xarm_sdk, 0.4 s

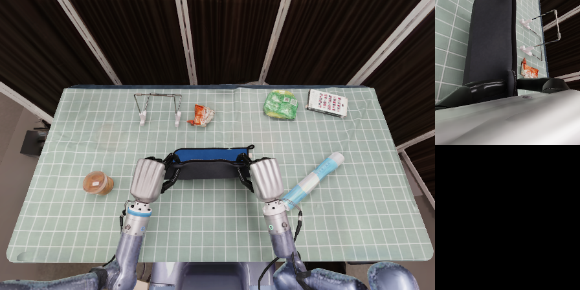R 432 -80 178, 46 71 -54, 76 1 65, 9, tips 6 104 98, -6 120 135, -12 84 79, -28 86 69, -45 90 61. L 430 89 179, 47 -70 -54, 76 1 65, 9, tips -8 100 104, 11 117 140, 15 85 83, 32 86 77, 51 89 73. Camera 263 -23 751, 38 0 -93, 0 -100 0
right.set_servo_cartesian([431.8, -79.5, 178.3, 129.4, -32.3, 123.6])
right.set_gripper_position(78)
right.move_thumb(6.3, 103.9, 98.2)
right.move_index(-6.4, 119.5, 134.5)
right.move_middle(-11.6, 83.9, 78.9)
right.move_ring(-27.5, 85.7, 69.2)
right.move_little(-44.7, 89.6, 60.9)
left.set_servo_cartesian([430.1, 88.6, 178.8, 129.9, 32.4, 57.7])
left.set_gripper_position(81)
left.move_thumb(-7.7, 99.7, 103.7)
left.move_index(11.1, 117.0, 139.8)
left.move_middle(15.3, 84.6, 83.5)
left.move_ring(32.1, 86.0, 77.4)
left.move_little(51.4, 88.9, 73.4)

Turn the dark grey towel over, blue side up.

right.set_servo_cartesian([367.7, -80.6, 112.0, 131.3, -33.8, 122.7])
right.set_gripper_position(0)
right.move_index(-6.4, 119.4, 134.5)
left.set_servo_cartesian([366.5, 88.3, 111.5, 131.9, 33.7, 58.9])
left.set_gripper_position(0)
left.move_thumb(-7.7, 99.7, 103.8)
left.move_index(11.1, 116.9, 139.8)
